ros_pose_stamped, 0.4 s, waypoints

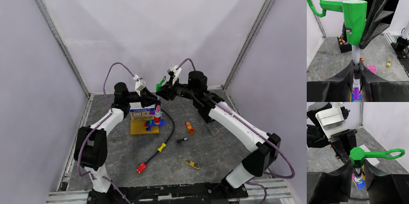R 386 19 389, 50 85 -13, 86 -51 -1, 24. L 388 26 321, -2 -100 7, -100 2 0, 12. Camera -123 67 893, 65 -2 -76, -5 -100 -2
right_pose: {position: {x: 0.3860, y: 0.0189, z: 0.3891}, orientation: {x: -0.653, y: -0.371, z: -0.572, w: 0.329}}
right_gripper: {position: 0.0238}
left_pose: {position: {x: 0.3883, y: 0.0257, z: 0.3205}, orientation: {x: 0.479, y: -0.487, z: 0.512, w: 0.521}}
left_gripper: {position: 0.0124}

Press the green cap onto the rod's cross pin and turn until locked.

right_pose: {position: {x: 0.3859, y: 0.0191, z: 0.3862}, orientation: {x: -0.658, y: -0.370, z: -0.570, w: 0.325}}
right_gripper: {position: 0.0000}
left_pose: {position: {x: 0.3883, y: 0.0256, z: 0.3205}, orientation: {x: 0.476, y: -0.488, z: 0.511, w: 0.523}}
left_gripper: {position: 0.0000}
